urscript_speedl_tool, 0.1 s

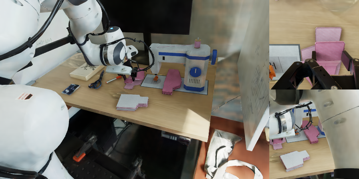R -94 561 853, 10 97 24, -94 2 34, 53. Camera 610, -7 60 80, 99 11 0

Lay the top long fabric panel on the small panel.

speedl(in_tool([0.015, -0.001, 0.026, 0.00, 0.00, 0.00]), a=5)
rq_move(155)
